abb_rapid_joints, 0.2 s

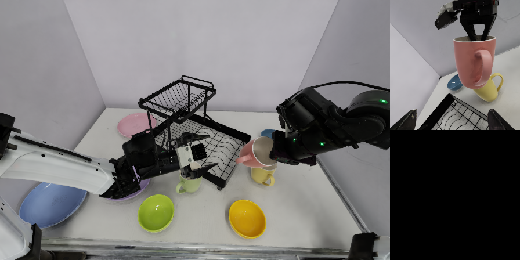R joints 47 71 71 -63 15 53, 228 -219 226, 47 13 -87, 9 98 19, 6. L joints -58 99 45 55 11 36, 234 -37 233, 35 -94 1, -75 -29 -60, 76. Camera -90 4 591, 76 0 -66, 2 -100 1
T_ROB_R: MoveAbsJ [46.6,71.3,70.6,-63.4,15.0,52.7], vmax, fine, tool0;
T_ROB_R: g_MoveTo 5.6;
T_ROB_L: MoveAbsJ [-58.2,99.2,44.7,55.2,11.1,36.4], vmax, fine, tool0;
T_ROB_L: g_MoveTo 76.1;

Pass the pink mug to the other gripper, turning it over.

T_ROB_R: MoveAbsJ [48.3,71.7,71.8,-56.6,19.0,54.7], vmax, fine, tool0;
T_ROB_R: g_MoveTo 0.0;
T_ROB_L: MoveAbsJ [-59.2,100.8,47.7,55.1,12.1,36.8], vmax, fine, tool0;
T_ROB_L: g_MoveTo 75.4;
